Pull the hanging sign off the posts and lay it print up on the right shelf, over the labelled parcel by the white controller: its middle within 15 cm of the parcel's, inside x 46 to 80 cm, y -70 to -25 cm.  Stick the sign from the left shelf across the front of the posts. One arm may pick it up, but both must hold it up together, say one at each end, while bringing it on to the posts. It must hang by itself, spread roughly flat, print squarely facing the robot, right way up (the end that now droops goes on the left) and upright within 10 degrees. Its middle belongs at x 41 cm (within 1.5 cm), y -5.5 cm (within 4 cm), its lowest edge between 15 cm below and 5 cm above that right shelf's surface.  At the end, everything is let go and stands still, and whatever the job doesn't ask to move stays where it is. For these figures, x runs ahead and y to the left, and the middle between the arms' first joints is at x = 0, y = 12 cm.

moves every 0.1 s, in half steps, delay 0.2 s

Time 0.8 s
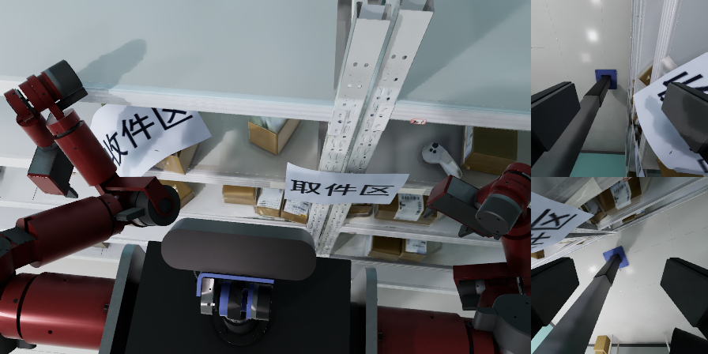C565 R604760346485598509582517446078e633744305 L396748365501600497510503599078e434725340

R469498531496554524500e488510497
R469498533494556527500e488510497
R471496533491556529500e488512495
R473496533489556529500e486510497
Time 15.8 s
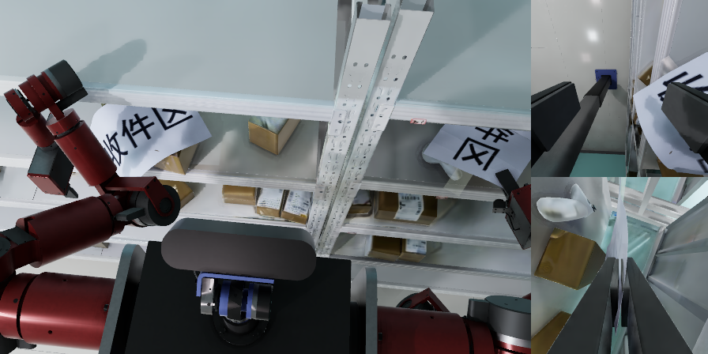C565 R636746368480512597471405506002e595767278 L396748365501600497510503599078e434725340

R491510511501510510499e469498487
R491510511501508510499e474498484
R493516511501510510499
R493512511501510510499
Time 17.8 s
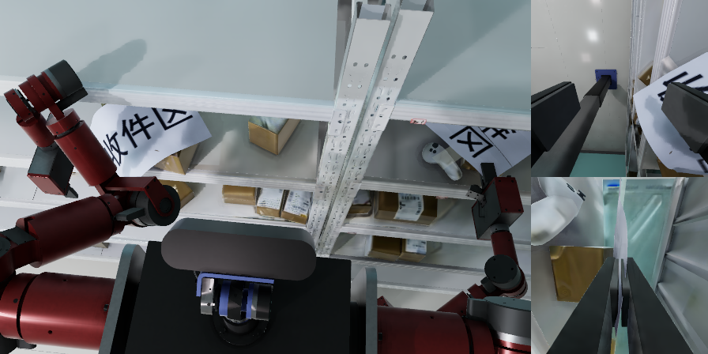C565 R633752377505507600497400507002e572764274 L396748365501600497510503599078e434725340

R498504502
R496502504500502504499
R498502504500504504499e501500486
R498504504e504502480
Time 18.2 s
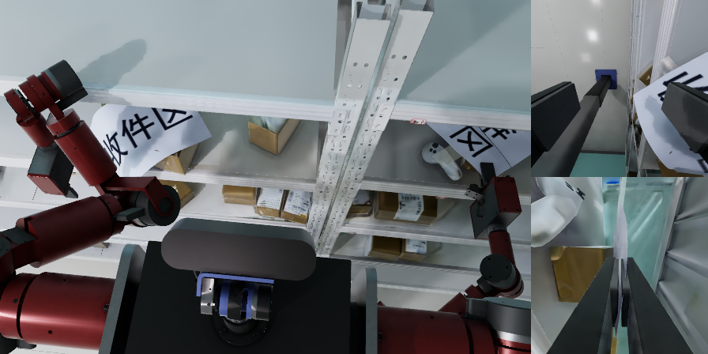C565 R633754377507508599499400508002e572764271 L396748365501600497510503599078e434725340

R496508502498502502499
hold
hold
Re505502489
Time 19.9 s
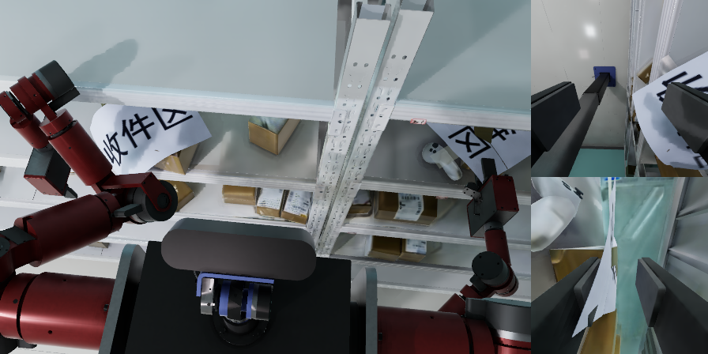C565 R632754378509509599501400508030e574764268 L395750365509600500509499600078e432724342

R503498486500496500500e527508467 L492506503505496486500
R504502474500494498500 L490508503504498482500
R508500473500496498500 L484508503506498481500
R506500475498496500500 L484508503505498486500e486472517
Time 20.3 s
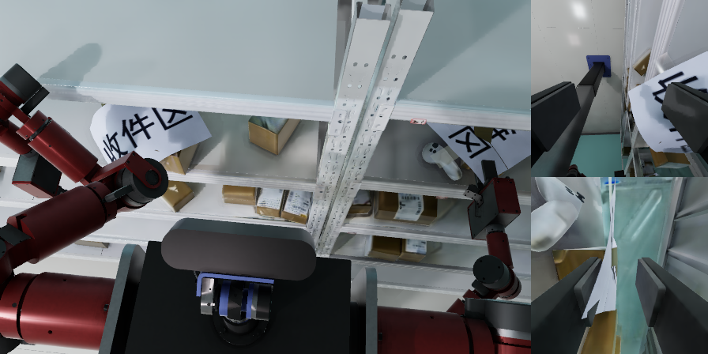C565 R632754375506508599501400508030e577765264 L392752366524597504507494600078e429720345

R508498475500496500500 L488508503505498488500e495468514
R506498473500494500500e531504463 L496504504505498486500
R508498473500494498500e534502459 L490504503503498490500
R507500471500494498500 L488506503503498490500
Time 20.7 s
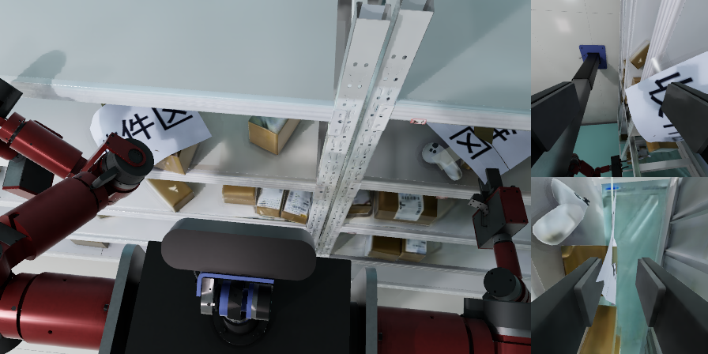C565 R633753370502508600502400508030e581765258 L390754366534594508505489599078e425716349

R505500471500494498500 L490506503505498488500e481484514
R506500475498496498500 L492506501503498490500e485482511
R508500475498496500500 L490508503509500487500
R506498473500494500500e529496463 L482514504516502482500
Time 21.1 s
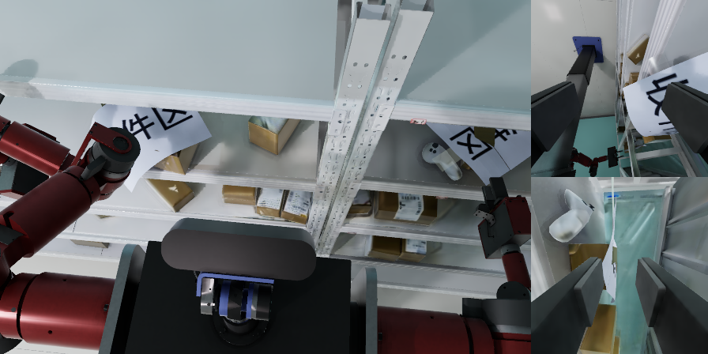C565 R634753364498508600500400508030e586765251 L388755367542590511503487599078e420715351

R506498479e525494468 L484512501511500487500
R503502490 L486514497518504494500
L486518495530512495500
L485522493532512497500e478508502
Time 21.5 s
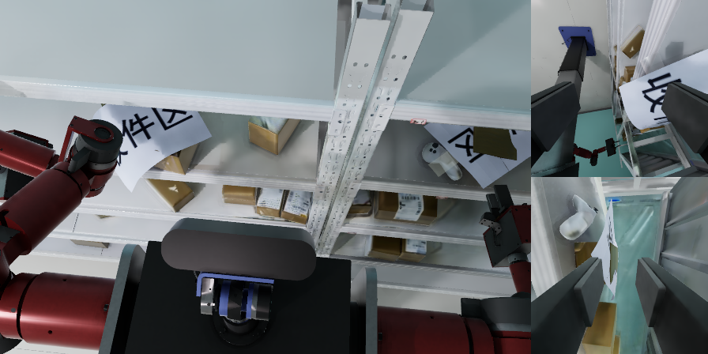C565 R635753360495509600500400509030e590765247 L385758368550584521505473596078e414716352

L485522493532510499500e478506502
Re513498487 L488518495532510497500
Re515496485 L483520493530510497500
L483520491532510497500
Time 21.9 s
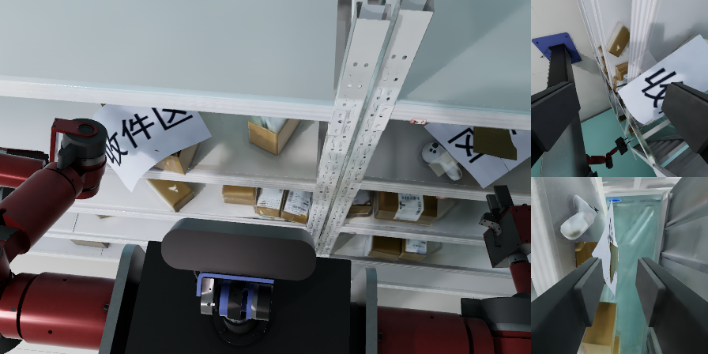C565 R636752360496508600500400508030e590765246 L383763367555575536513449585078e408720352

L485520491532510499500
L489514495516506501500e478498504
L491512495514506499500e476494506
L492510499526508498500
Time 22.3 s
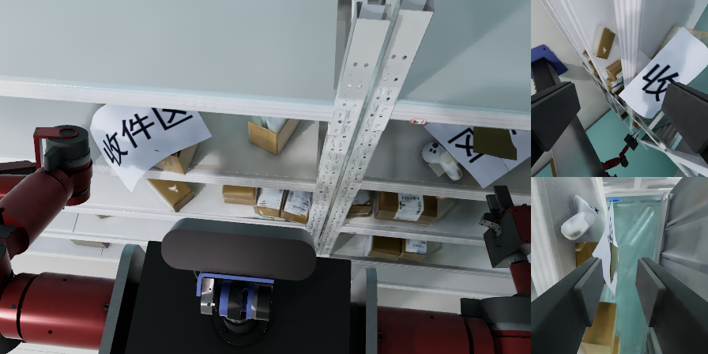C565 R635753360495508600500400508030e591764245 L380767365559567546519433572078e402725350

Re515496485 L489512495520506498500
Re516496482 L489512495516506499500
L489512495518506498500
L491512495518506498500
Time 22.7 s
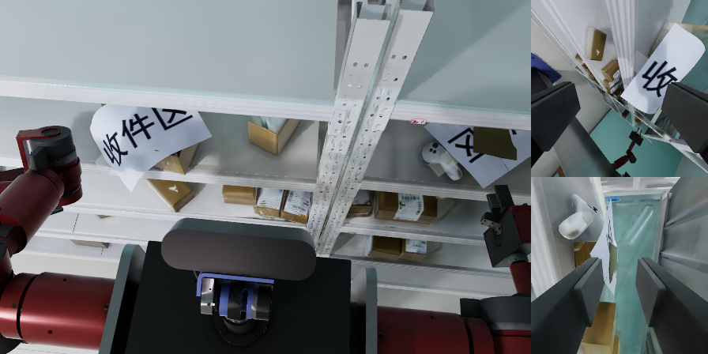C565 R635753360495509600500400509030e593764243 L378769365563557553522422558078e397726350

L494510497514504499500e478498500
L494508497510504499500e480496502
Re513496489 L496502500508502499500e491506495
Re511496491 Le501512492
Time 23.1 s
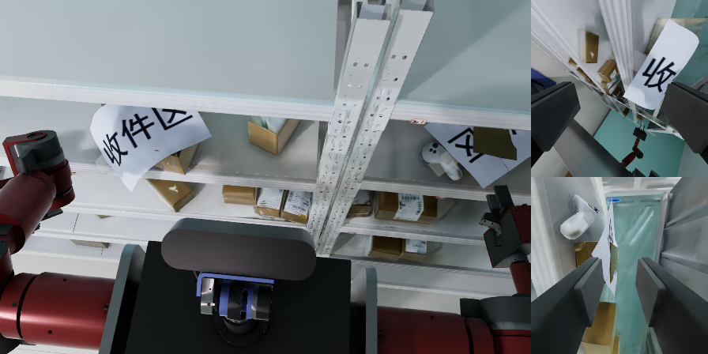C565 R635753360495508600500400508030e593764243 L377771364566550556523415548078e393728349

L498504498504502500500
Re506498495 L498504498e495512492
Re506498495 Le501512492
L498504496506502499500
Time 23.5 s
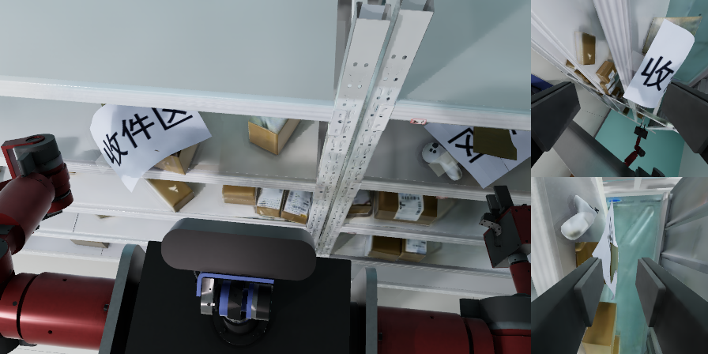C565 R635753360496508600500400508030e594763241 L376771364566548557523414545078e391730347

Re506500497 L498504498506502499500e495512492
Re506500497 Le501512492
L498504498504502502500
Re504500498 L500504496e497512492
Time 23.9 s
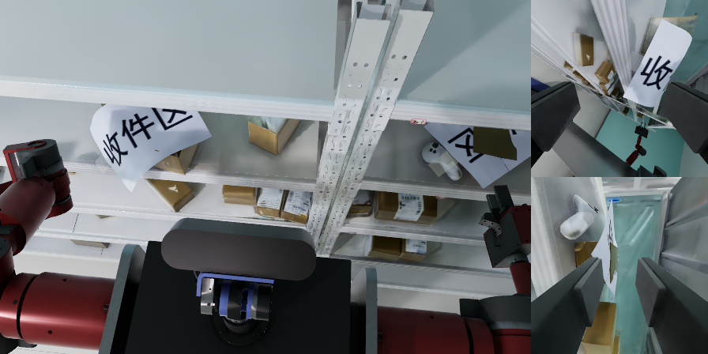C565 R635753360495508600500400508030e595763241 L376772364567546558524413543078e391733346

L498504498506502499500
Re506500497 Le495510492
L498502498502502500500
Re504500498 Le499508494
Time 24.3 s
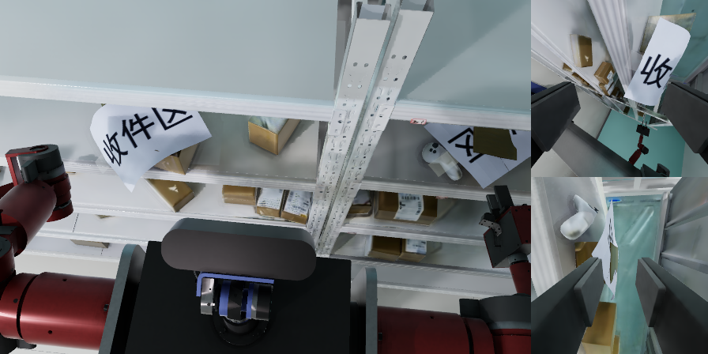C565 R635753360495508600500400508030e595763241 L376772364568544559525411538078e390735344

L498502498504502500500
Re506498497 L500504498e497510492
L498504498504502500500
L498504498506502499500
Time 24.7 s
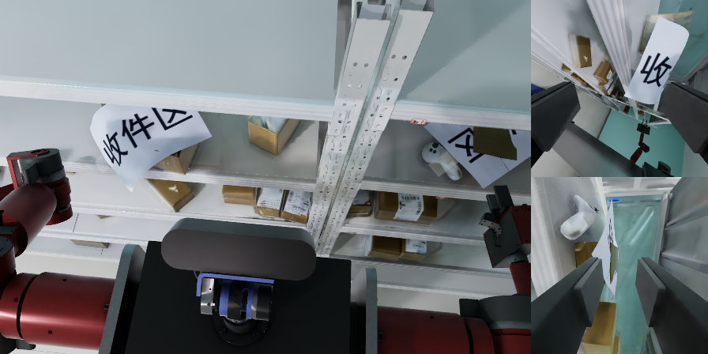C565 R635753360495508600500400508030e596763240 L375773363569543559525410536078e390737343

Re506498495 Le497508492
L498502498504502500500
L498504496506502499500
Re506498495 Le497506494
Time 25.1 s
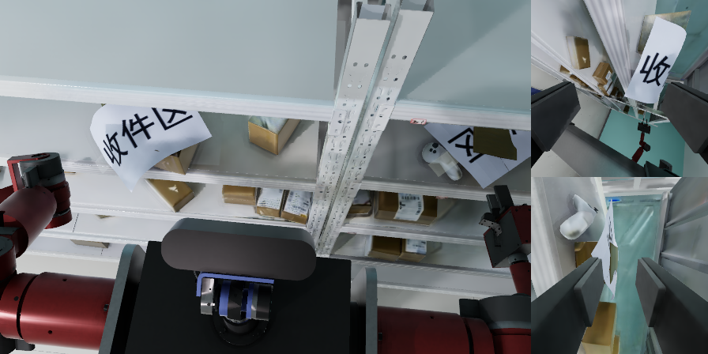C565 R635753360495508600500400508030e596762239 L375773363570540560525409532078e389738341

L498502500502502500500
L498504498504502500500
L498504498506502501500
L498504498506502501500
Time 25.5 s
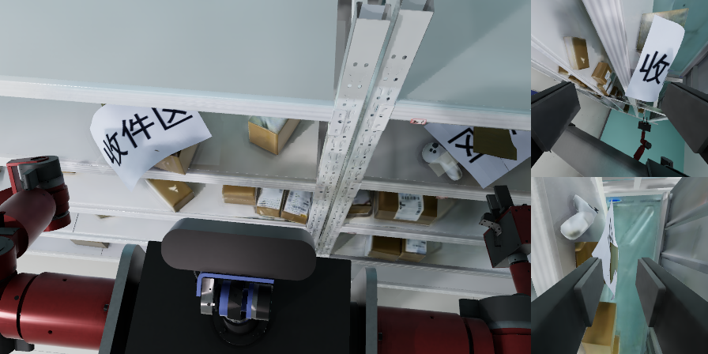C565 R635753360495508600500400509030e597762239 L375774363570538560525408529078e388740340

hold
Re511496491 Le499508494
Re513496489 L498502500504502500500
L498504498506502499500
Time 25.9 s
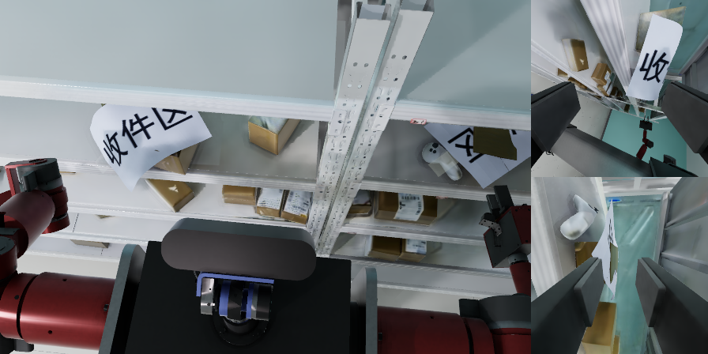C565 R635752360496508600500400508030e597762239 L374774363571537561526407526078e388741339

L498504498506502499500
L498504498506504499500
hold
hold
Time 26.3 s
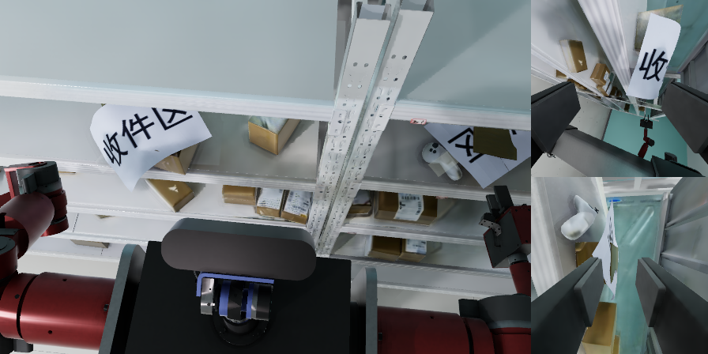C565 R635753360495508600500400508030e598762238 L374775362572534560526406522078e387742338

hold
hold
hold
hold
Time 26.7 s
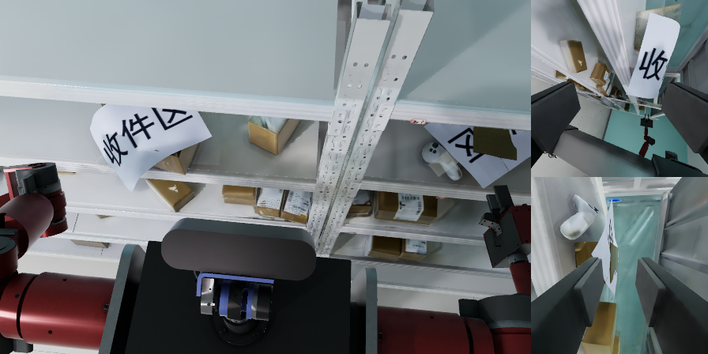C565 R635753360495508600500400508030e598762237 L374775362572534560526406522078e386742338

L498500502e500502498
L494500505504502504500e498504496
L489502509509506509500e493506493
L485502513513510513500e489510489
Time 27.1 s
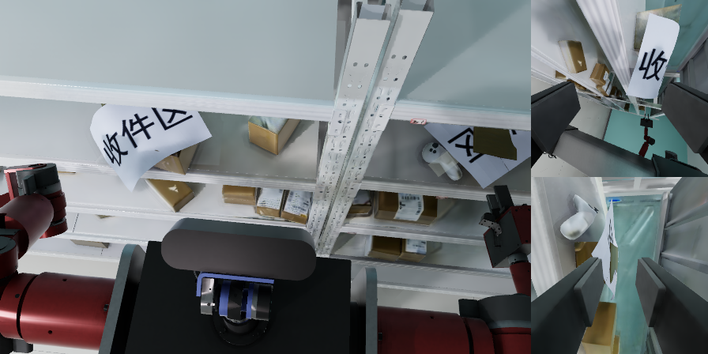C565 R635753360495508600500400508030e598762237 L373775363572534560527406520078e386743337

L483500516515514515500e486512483
L484500520518518516500e482514480
L486498521522520516500e480516478
L492496523524522516500e478516474
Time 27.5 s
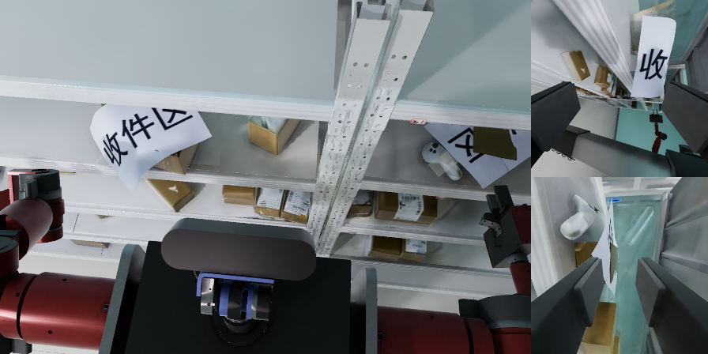C565 R635753360495508600500400508030e598762237 L370775367574535557539408505078e383745334

L498496524525524514500e477518472
L508496523525528510500e473518468
L518494520525530506500e471516467
L528494516524528502500e473516466
